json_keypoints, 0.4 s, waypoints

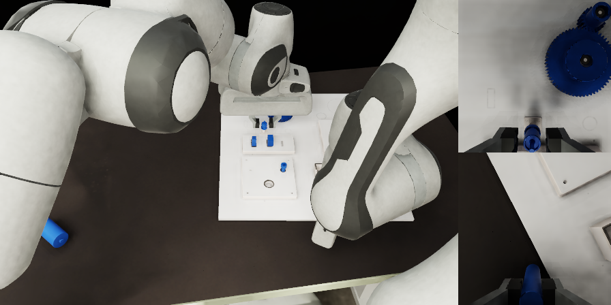R 333 -239 41, 0 0 -100, 84 -55 0, 15. L 603 -149 35, -2 0 -100, -10 -99 0, 23. Camera -107 5 716, 68 -7 -73, -10 -99 0
{"right": {"points": [332.7, -238.5, 161.1, 317.9, -229.4, 41.0, 347.6, -248.7, 41.1]}, "left": {"points": [605.5, -148.5, 154.9, 601.2, -170.0, 35.0, 605.6, -127.5, 34.8]}}

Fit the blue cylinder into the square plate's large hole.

{"right": {"points": [332.7, -238.4, 161.2, 324.4, -233.5, 41.2, 341.2, -244.5, 41.2]}, "left": {"points": [604.5, -148.9, 163.5, 600.4, -172.7, 43.6, 605.3, -125.8, 43.4]}}
